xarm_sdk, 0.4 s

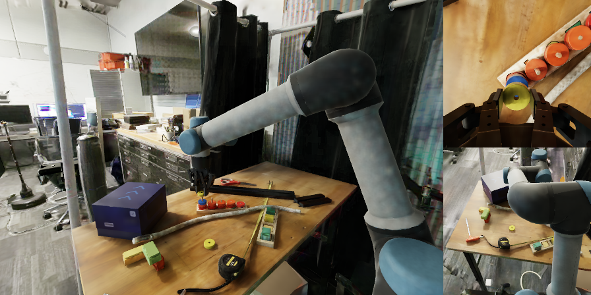R 642 29 92, 0 0 -100, -97 -25 0, 33. Camera 16 471 461, 73 -64 -24, -66 -75 -1
arm.set_servo_cartesian([641.8, 29.4, 92.1, -179.8, 0.0, -75.7])
arm.set_gripper_position(330)

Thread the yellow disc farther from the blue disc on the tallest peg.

arm.set_servo_cartesian([641.0, 29.3, 84.1, -180.2, 0.0, -75.7])
arm.set_gripper_position(0)
